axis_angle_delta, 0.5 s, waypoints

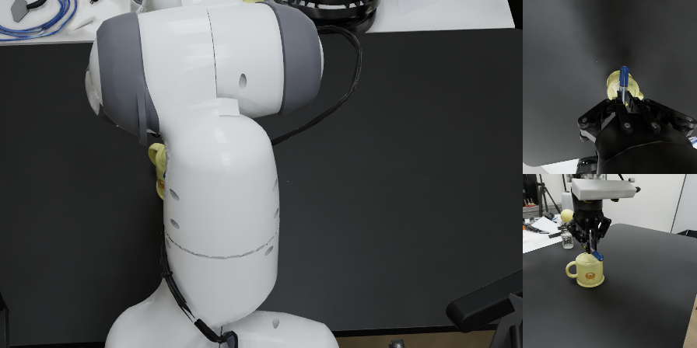R 522 81 118, -1 -1 -100, 31 95 -2, 17. Camera -409 -29 1241, 61 -2 -79, -3 -100 0

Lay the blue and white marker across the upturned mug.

position: 0.6 0.3 -1.3; rotation: 0.73 -0.60 -0.34 0.7; gripper: 0.0
